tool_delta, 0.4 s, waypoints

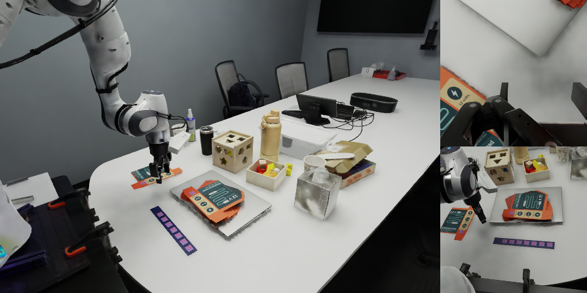R -235 555 869, -1 100 3, -23 3 -97, 72. Camera 629, -1 44 90, 100 2 0

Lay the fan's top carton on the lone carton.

R573517495504504572501
